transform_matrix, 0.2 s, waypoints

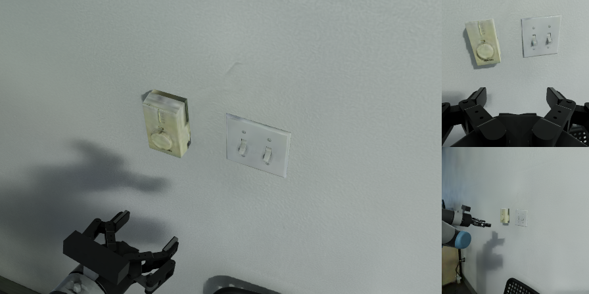R 595 323 449, 97 -7 -24, -10 -99 -9, 85. Camera 154 -1 1230, 61 28 -74, 41 -91 0
matrix: 0.235 -0.098 0.967 0.595 -0.108 -0.991 -0.074 0.323 0.966 -0.087 -0.244 0.449; gripper: 0.085

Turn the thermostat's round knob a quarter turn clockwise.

matrix: 0.066 -0.019 0.998 0.633 -0.024 -1.000 -0.018 0.371 0.998 -0.022 -0.067 0.457
